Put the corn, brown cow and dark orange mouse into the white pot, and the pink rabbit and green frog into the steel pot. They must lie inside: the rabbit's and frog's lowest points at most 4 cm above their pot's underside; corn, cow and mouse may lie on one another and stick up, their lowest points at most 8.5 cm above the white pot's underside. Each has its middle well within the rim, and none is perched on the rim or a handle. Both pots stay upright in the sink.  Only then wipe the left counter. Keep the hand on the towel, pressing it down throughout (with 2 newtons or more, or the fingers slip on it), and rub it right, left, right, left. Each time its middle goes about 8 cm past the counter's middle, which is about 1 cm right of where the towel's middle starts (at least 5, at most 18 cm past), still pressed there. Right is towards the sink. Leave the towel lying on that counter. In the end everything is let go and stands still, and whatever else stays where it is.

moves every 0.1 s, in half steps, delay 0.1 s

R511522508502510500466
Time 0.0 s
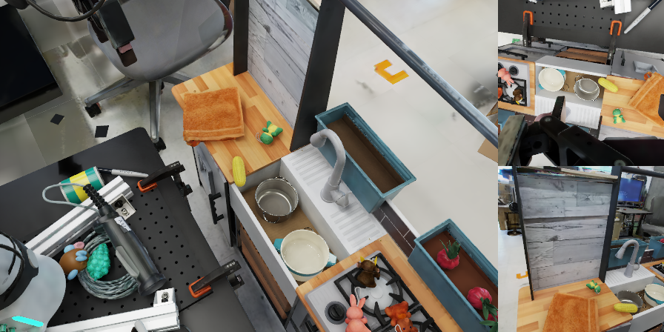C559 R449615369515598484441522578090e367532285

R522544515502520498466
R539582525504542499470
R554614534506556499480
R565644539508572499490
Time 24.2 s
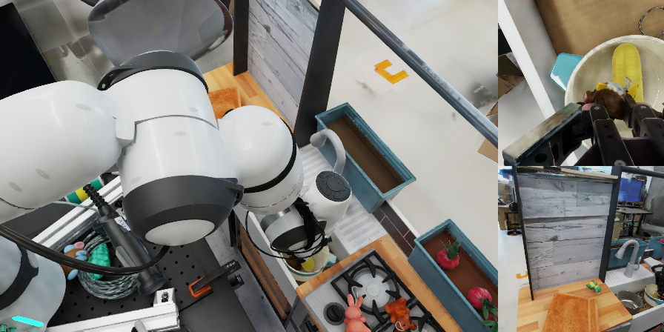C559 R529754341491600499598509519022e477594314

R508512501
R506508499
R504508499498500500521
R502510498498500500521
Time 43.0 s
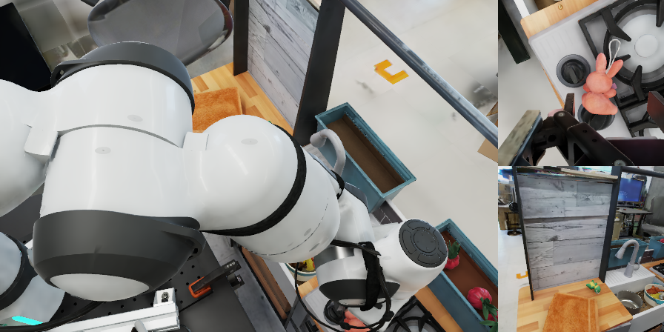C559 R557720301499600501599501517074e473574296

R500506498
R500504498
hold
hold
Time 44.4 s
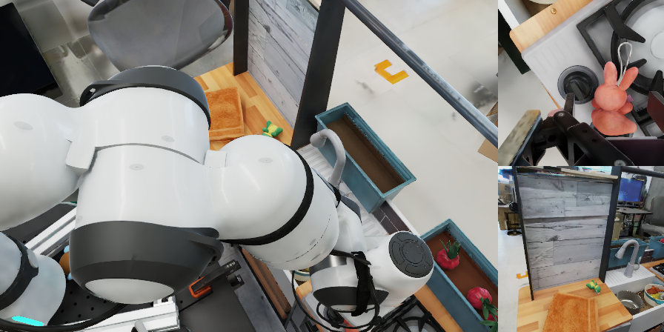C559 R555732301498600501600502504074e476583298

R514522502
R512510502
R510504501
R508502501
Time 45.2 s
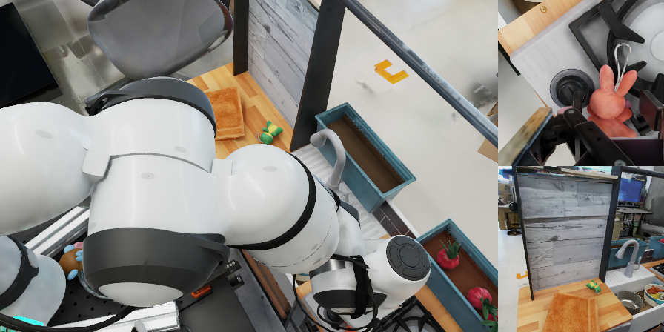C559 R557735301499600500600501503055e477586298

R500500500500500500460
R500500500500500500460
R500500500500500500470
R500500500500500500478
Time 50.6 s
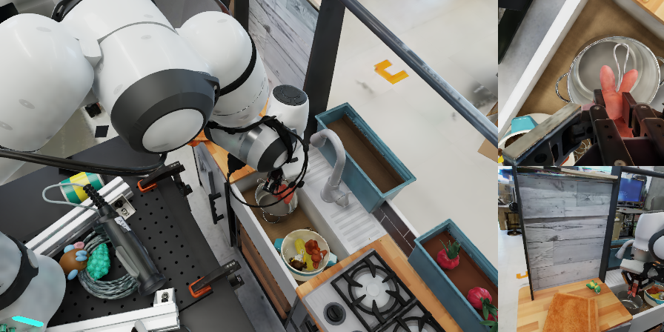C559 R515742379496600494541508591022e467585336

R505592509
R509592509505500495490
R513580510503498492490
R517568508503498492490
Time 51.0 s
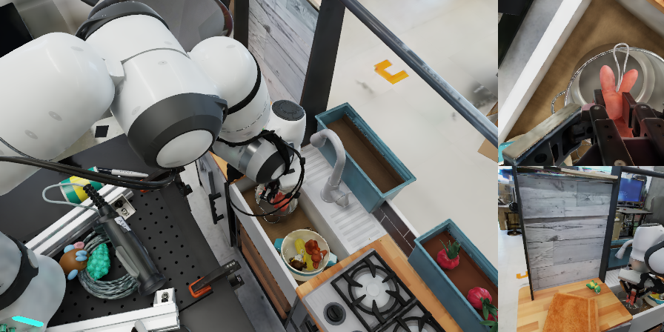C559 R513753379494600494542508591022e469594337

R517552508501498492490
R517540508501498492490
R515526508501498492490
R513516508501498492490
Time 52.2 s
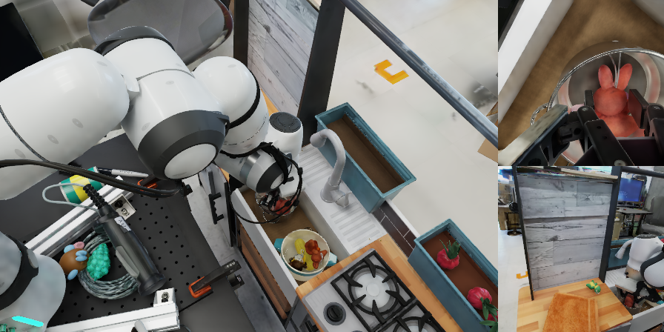C559 R515762380497600495541506591040e469604338

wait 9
R492476497500496500500
R485454494500490498500
R483414508501478494500
R481378518499468492500
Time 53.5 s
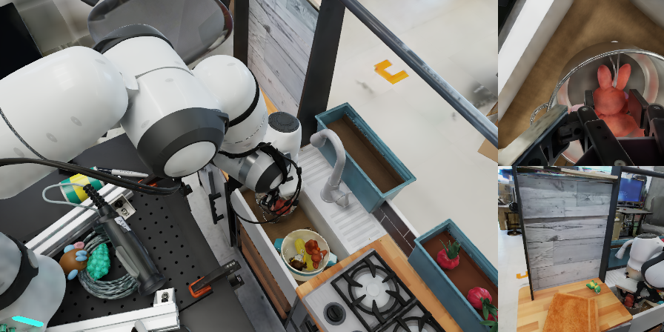C559 R515761381499600496539504592040e468602339

R481362540498448488536
R476358555498434484536
R471370577497420479532
R465388592497412477523
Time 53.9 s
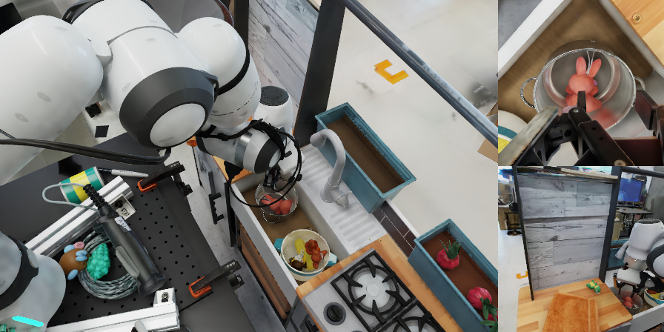C559 R515745389507600498517501599058e465589342

R465404612497412477514
R467416627497416477500
R479436624497416477500
R494452616497414475500
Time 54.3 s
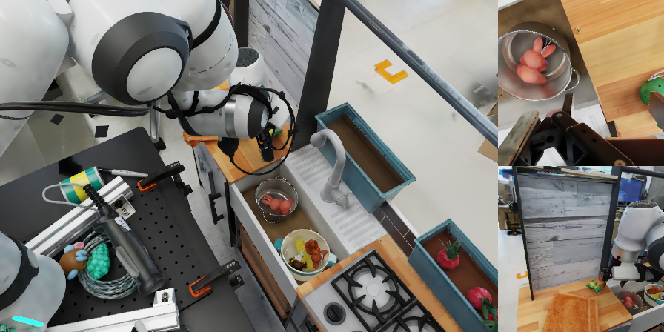C559 R509731408518598504475501597076e457580348

R511476584497420475500
R521498553499426478500
R523508525498450484500
R521514511499470492500
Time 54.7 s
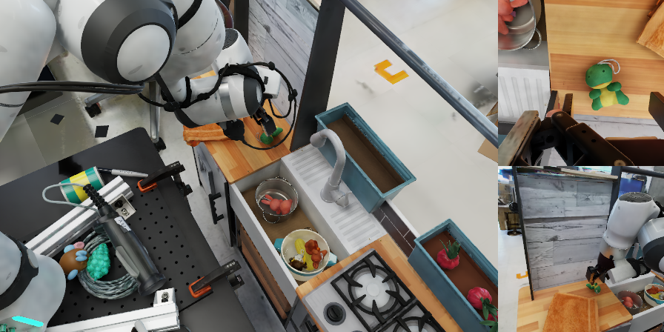C559 R507726421525596512442506581076e453579352

R517512508499482494500
R515506510499488496500e499514506
R515502510501492496500
R513502510501494496500
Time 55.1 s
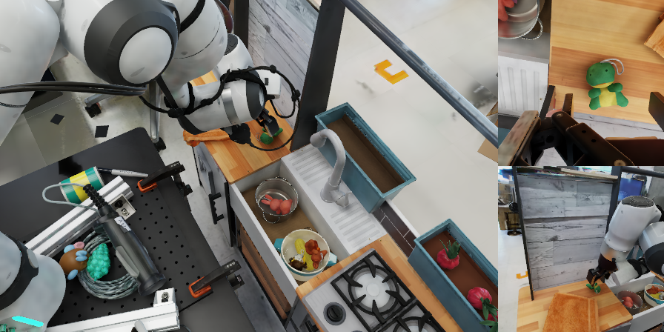C559 R508727421526596513435507576076e453581353

R511502508
R505504505
R504504503
hold
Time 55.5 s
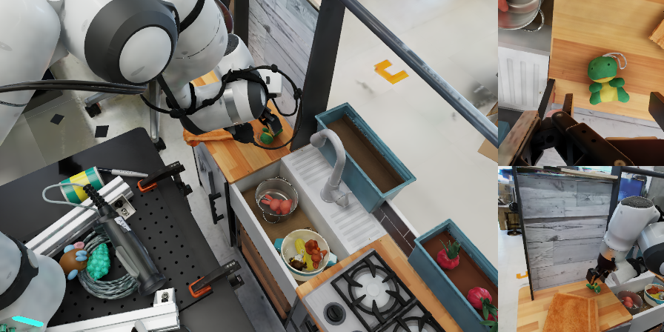C559 R510728422528595514434508574076e453582353

hold
hold
hold
hold
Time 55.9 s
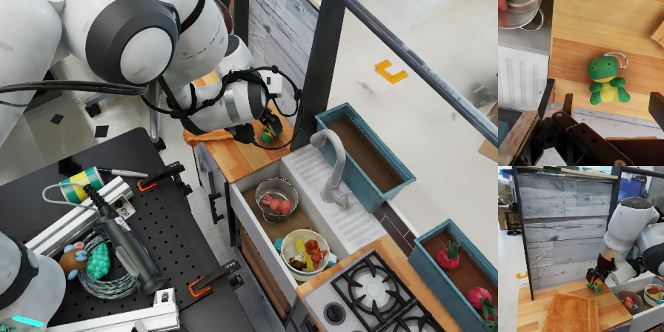C559 R510728422528595514434508574076e453582354

hold
R501518506497500504500
R507536511495500507500
R512556514495500507500
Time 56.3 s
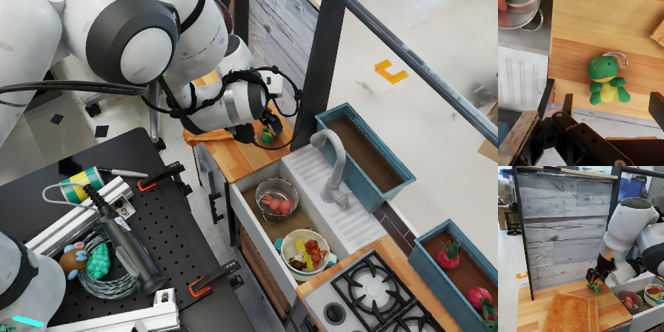C559 R510728423527595514434508574076e453583354

R518570515497500508500
R521568511
R521562509
R519548509
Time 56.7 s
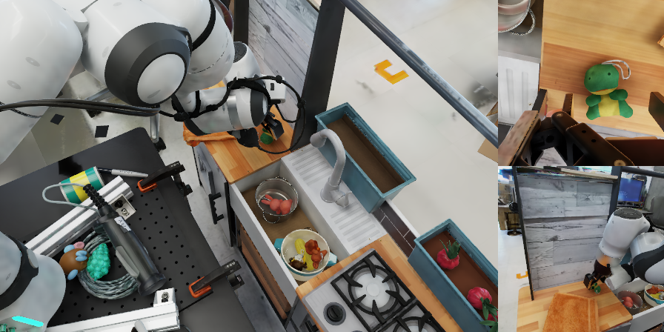C559 R511737424525596513433507574076e456591354

R515536510
R511522508
R509510505
R508504501
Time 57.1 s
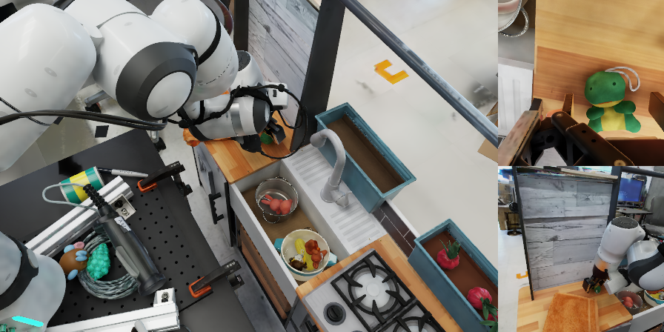C559 R513742425524596514433507574076e457597354

R506500499
R504500497496504501460
R503500496496504501460
R500500498498502502460
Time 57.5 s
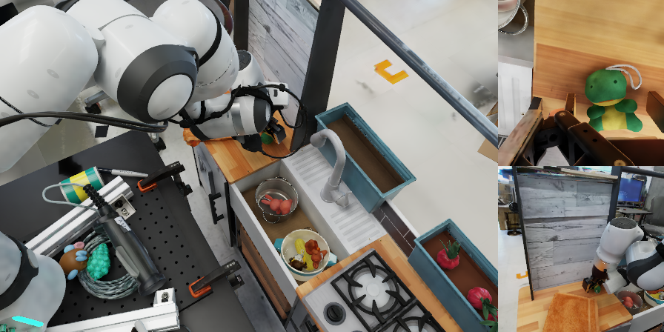C559 R513742425525596513433507574067e457598354

R500500498500502502460
R500500498500500502460
R500502498500500500460
R500502498500500500467
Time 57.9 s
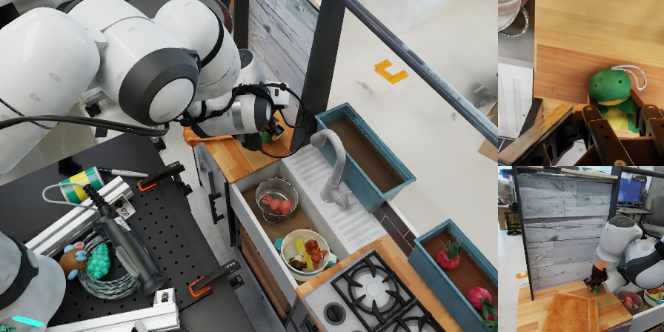C559 R513742425524596512434507575032e458598353

R500502500500500500469
R491480491500504500469
R482458481500510502469
R481436461501524508490
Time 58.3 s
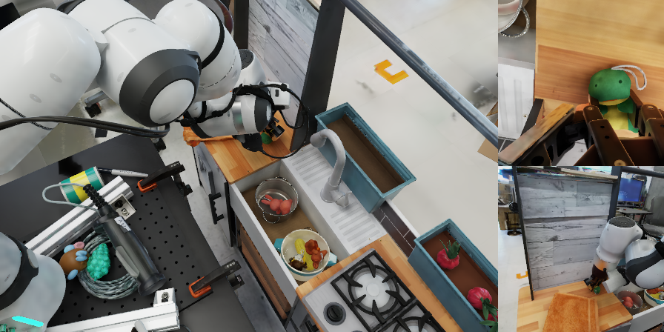C559 R513742425524596512434507575032e458597353

R477418442500536512490
R484422421502554518490
R490432406503568525490
R493458386502578529490
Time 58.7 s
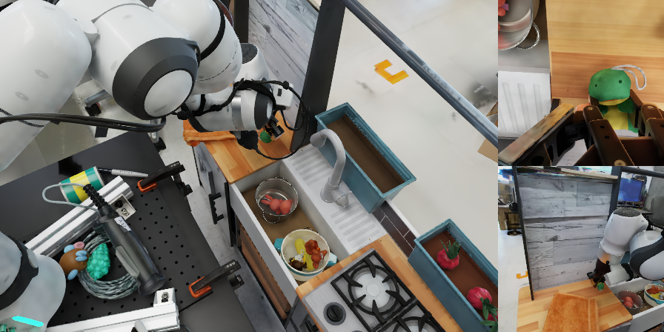C559 R514736420521597510447502585032e459590350

R497478374504582531490
R501502361504582531490
R503516357504580529490
R501522371503568525490e530486441
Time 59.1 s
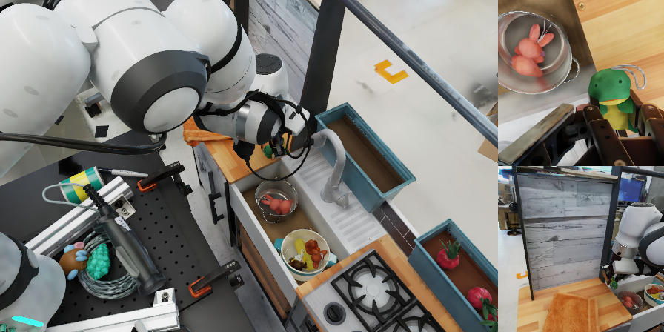C559 R517735403510599506483496599032e464585341

R501524391502558518490
R493518428502542512490
R488512456501528508490
R487504478501518504490
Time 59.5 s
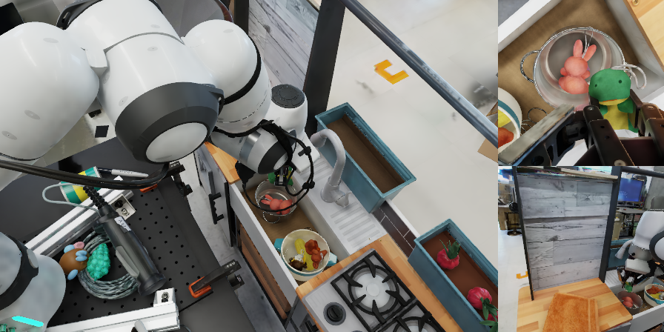C559 R519739387502600505509495599032e469585333

R489498492502512502490
R490494497502510500490
R492494499502508500490
R492494497502508500490
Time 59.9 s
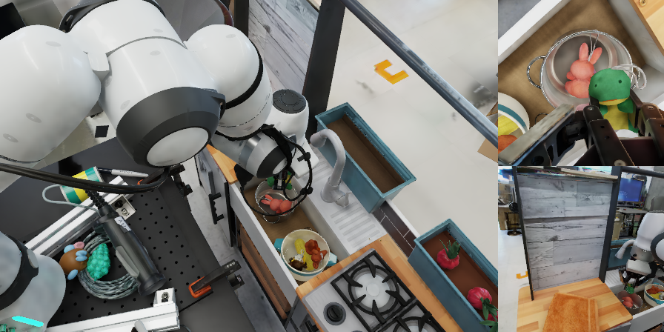C559 R518740385500600505513495599032e469585332

R492494497502508500490
R494494497502506500490
R496492497
R498492498
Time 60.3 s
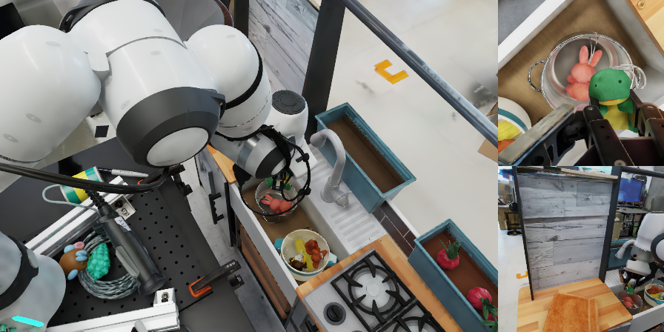C559 R518741385500600505515495599032e469585332

R498492498
R500492498
R500494498
R500496500
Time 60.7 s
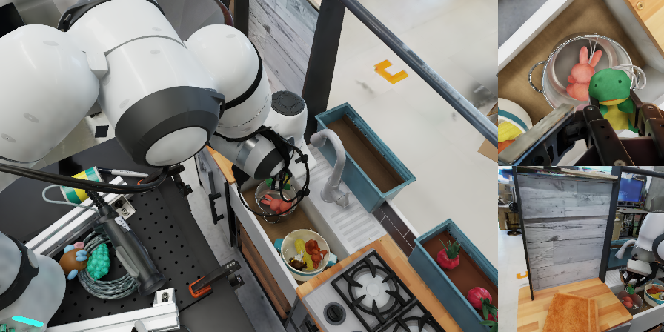C559 R517740385500600506516494598032e469585332

hold
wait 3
R502520500
R502538498
R504564499
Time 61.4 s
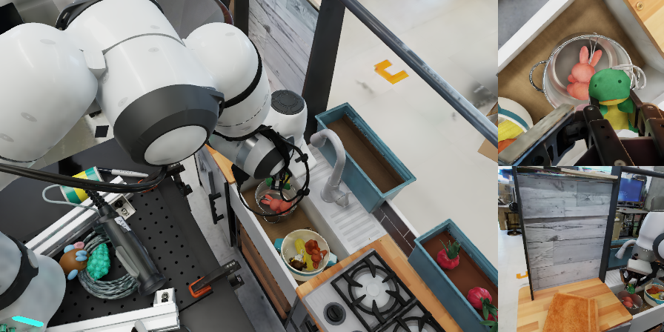C559 R517740385500600506516494599031e469585332

R506586501
R514592504
R517592506
R519584507
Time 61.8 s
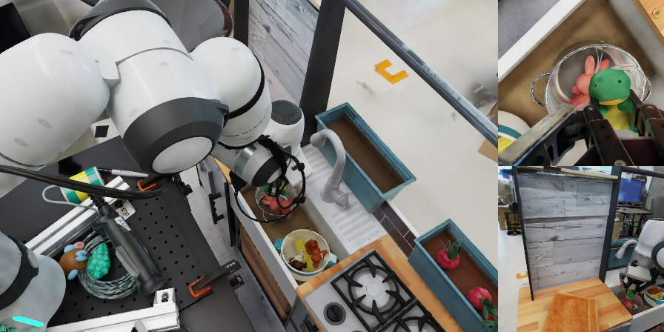C559 R515747384498600506517494598031e470590332

R521576509
R521562509499496496490
R521554509499496494490
R521540507497496494490
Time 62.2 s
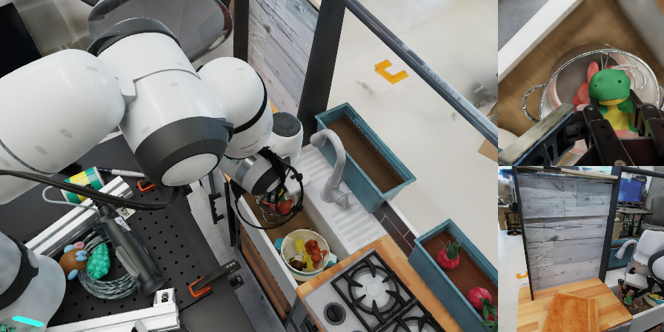C559 R515755384498600507518494598031e471598333

R519530507497496494490
R518524504497496496490
R516520504
R514518502499496496514
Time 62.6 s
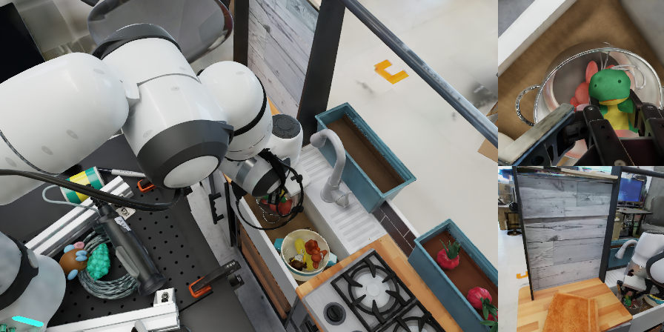C559 R516757384499600507518494598031e471600334

R512520502499496496512
R510518501498496498512
R508514503498498498511
R506508503
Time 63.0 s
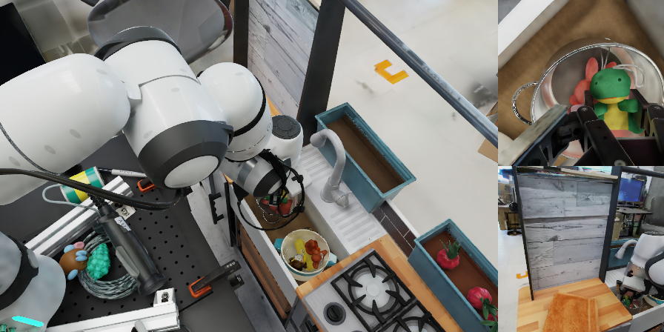C559 R517759384500600506517494598042e471602335

hold
hold
R498496498
R498496498
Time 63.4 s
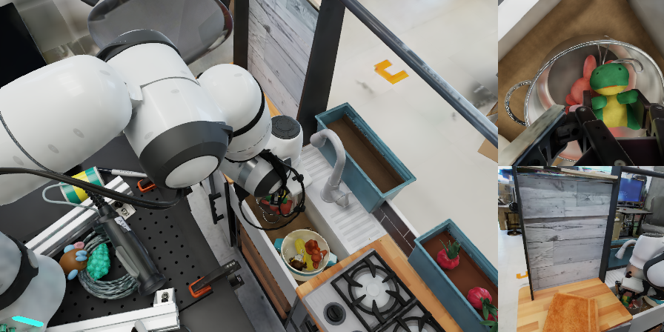C559 R518760385501600506516494598043e471603335

R496496497
R496496497
R496496497
R496496497
R496496497
R496496497
R496496497
R496496497
R496496497
R496496497
R496496497
R498496498
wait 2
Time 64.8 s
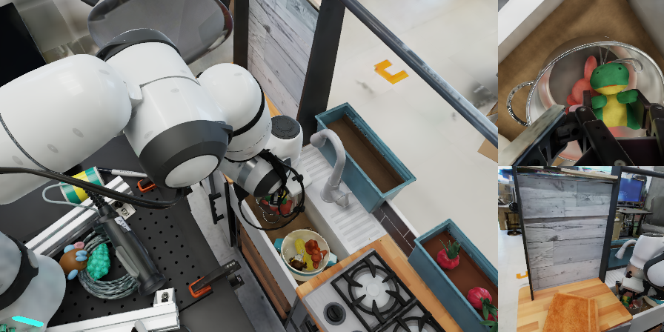C559 R518760385501600505517495598043e471603335

hold
hold
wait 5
R492482497
R487462494
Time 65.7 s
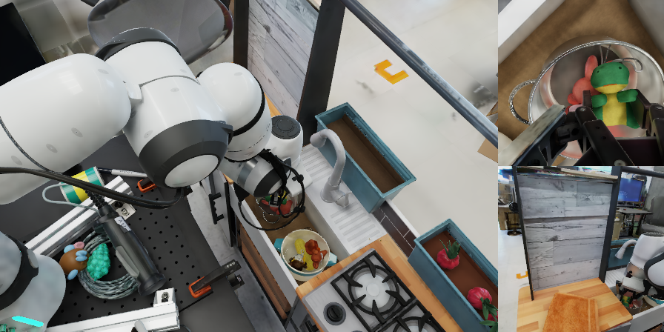C559 R518760384501600505517495598043e471602335

R477424503
R474392513
R456370541498500500460
R437358564498502500460
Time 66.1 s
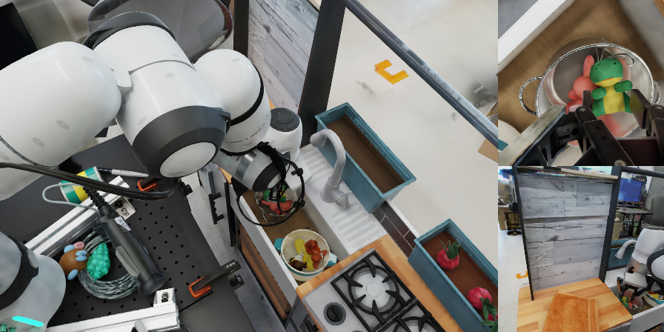C559 R516751385500600506515494599041e469594336

R413376591494502501461
R398396609492504501471
R390426624492504501480
R392450631494506501490
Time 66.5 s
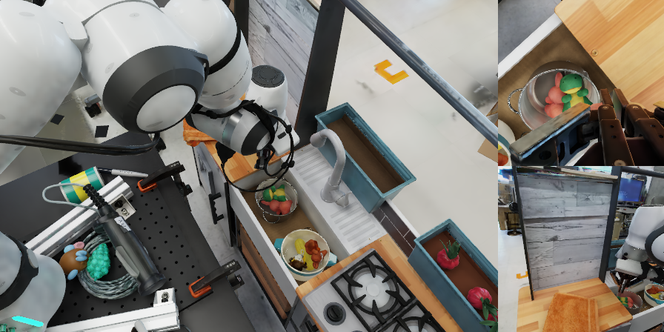C559 R506734399500600505514495599005e462580341

R395472633494506501500
R401486634494506499500
R411494635494506499500
R417498636494506497500
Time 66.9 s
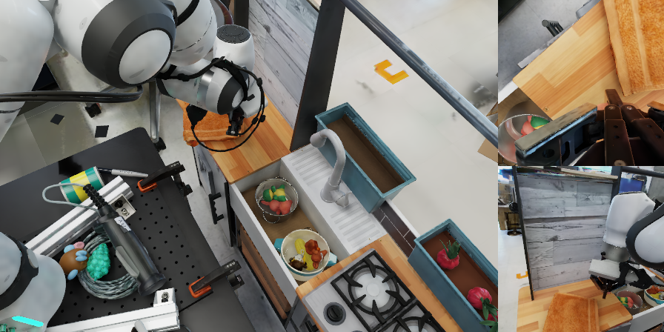C559 R488728418499600502514498599000e452576351

R433502622496506497500e445538565
R445508610498506498500
R469512581498506498500
R490516557498506498500
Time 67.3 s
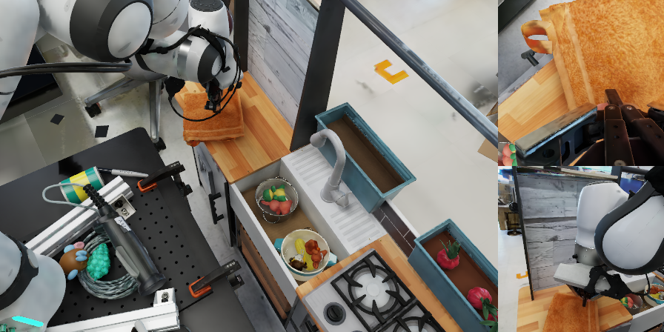C559 R474725434498600500513500599000e444577359

R507516535499506496500
R515518524499506496500
R516516518499506496500
R512516518498506498500
